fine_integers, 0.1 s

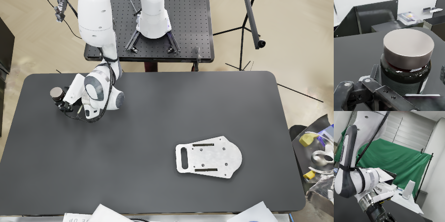R 411 -431 65, -26 -90 -35, -96 27 1, 88. Camera 1020 72 1102, -46 0 -89, 0 100 0
41073,-43147,6452,12231,-16132,8433,8833

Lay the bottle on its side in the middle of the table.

41565,-43776,5509,12257,-16107,8526,8810
